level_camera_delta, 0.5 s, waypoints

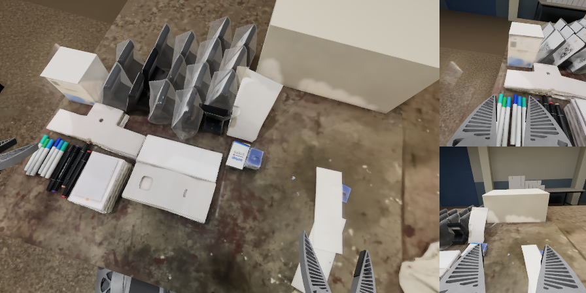R 257 486 -37, 25 37 90, 96 5 -28, 119. L -533 609 217, 22 67 71, 97 -8 -22, 62. Camera 710, 4 94 34, 100 -5 0

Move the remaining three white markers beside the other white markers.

R500500500500500500500 L547441447497505507552
